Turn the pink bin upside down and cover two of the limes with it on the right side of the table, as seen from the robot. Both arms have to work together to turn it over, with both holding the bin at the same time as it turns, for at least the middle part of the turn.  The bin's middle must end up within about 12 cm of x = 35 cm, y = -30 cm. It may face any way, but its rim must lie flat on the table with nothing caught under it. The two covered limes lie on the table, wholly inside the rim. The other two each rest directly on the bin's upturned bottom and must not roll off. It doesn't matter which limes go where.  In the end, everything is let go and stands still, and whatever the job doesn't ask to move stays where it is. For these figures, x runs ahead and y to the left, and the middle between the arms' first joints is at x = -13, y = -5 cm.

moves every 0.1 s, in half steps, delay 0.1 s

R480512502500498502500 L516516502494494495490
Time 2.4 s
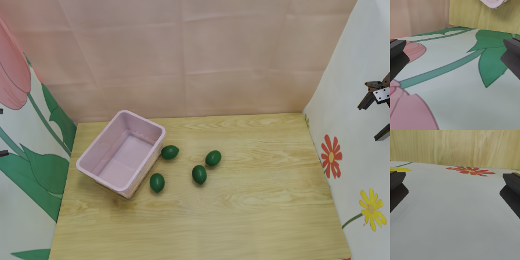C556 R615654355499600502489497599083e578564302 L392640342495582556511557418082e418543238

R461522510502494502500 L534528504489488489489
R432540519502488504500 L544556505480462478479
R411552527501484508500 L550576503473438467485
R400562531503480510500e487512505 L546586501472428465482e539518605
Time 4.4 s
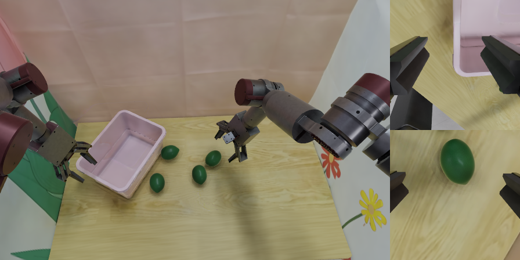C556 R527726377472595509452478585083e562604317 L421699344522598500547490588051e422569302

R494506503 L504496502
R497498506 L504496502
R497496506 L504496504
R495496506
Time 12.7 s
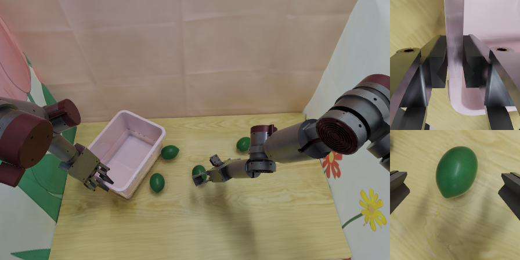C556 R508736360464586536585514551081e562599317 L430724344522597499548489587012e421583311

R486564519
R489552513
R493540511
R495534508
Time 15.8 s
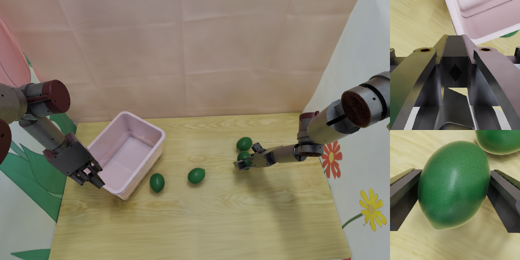C556 R547741375466586537586513549058e579601332 L431701335520598494576488563000e420565299

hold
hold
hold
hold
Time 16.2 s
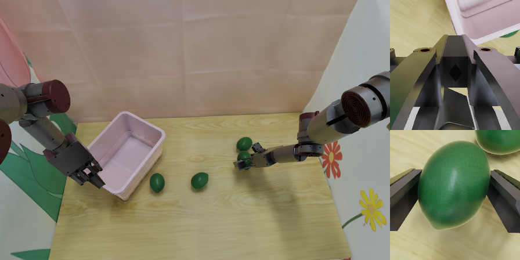C556 R547741375466586537586513549058e579601332 L431701335520598494576488563000e420565299

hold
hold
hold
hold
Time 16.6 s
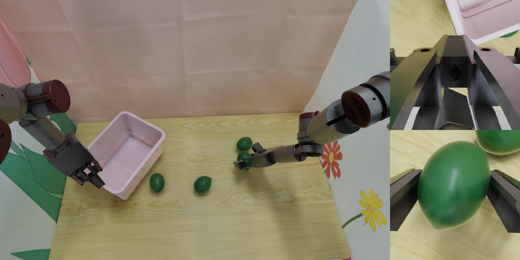C556 R547741375466586537586513549058e579601332 L431701335520598494576488563000e420565299

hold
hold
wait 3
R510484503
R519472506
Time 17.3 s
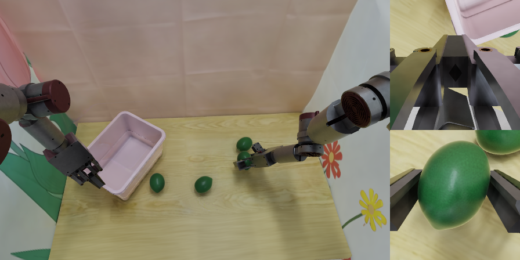C556 R548741374465587536585513550058e581601332 L431701335520598494576488563000e420565299

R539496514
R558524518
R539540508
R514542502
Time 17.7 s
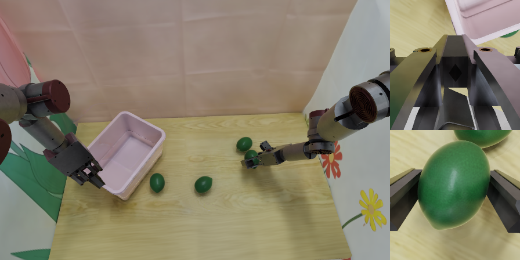C556 R557743377466587536586513550058e584602334 L431701335520598494576488563000e420565299

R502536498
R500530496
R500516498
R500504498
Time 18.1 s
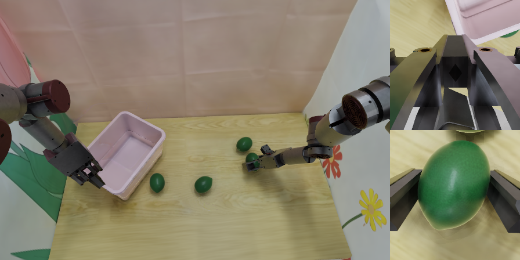C556 R556749377465587536586513550058e584608335 L431701335520598494576488563000e420565298

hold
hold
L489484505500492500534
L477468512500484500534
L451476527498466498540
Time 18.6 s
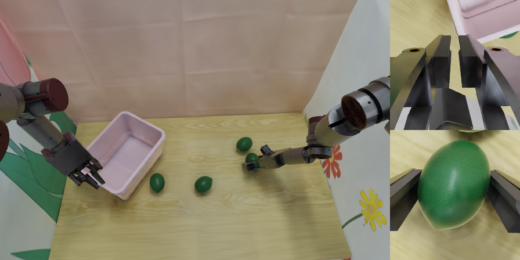C556 R556749377465587536586513550058e584608335 L429698336520598494573489567026e418565298

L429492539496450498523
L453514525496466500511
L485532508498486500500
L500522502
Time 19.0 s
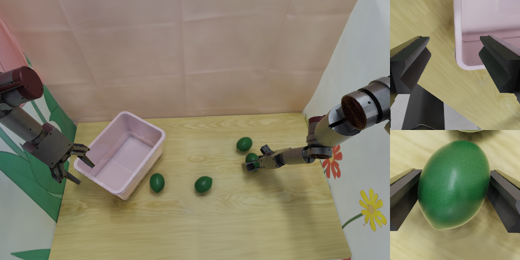C556 R556749377465587536586513550058e584608335 L420699342522598498554489583048e413565300

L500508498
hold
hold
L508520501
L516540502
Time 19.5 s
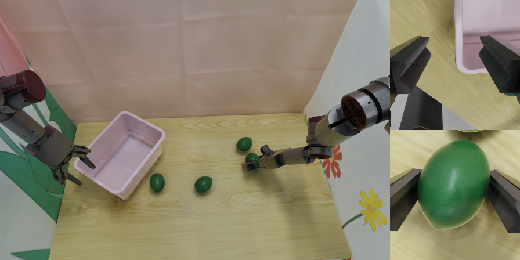C556 R556749377465587536586513550058e584608335 L420701342522597499553489584048e414568302

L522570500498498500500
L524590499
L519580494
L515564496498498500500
